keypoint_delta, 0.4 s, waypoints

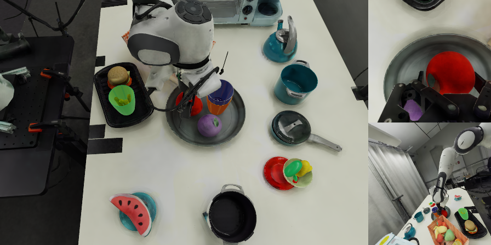R 16 650 394, 0 100 0, 24 0 97, 88. Camera 692, 0 89 45, 100 0 0

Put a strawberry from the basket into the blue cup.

R487410523508499492522499498
